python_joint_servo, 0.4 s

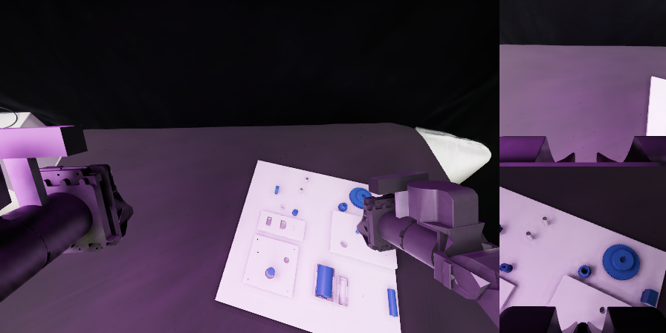R joints 6 82 46 -15 0 0, 334 -216 65, 62 7 -78, 11 -99 0, 10. L joints -1 72 72 -42 -1 0, 335 248 232, 74 0 -67, 0 -100 0, 25. Camera 208 49 547, 54 -3 -84, -5 -100 0
right.servo_j([0.106, 1.430, 0.804, -0.268, -0.001, -0.004])
right.gripper.move(0.010)
left.servo_j([-0.012, 1.250, 1.254, -0.733, -0.014, -0.006])
left.gripper.move(0.025)

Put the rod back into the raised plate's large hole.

right.servo_j([0.041, 1.484, 0.866, -0.283, -0.004, 0.002])
right.gripper.move(0.000)
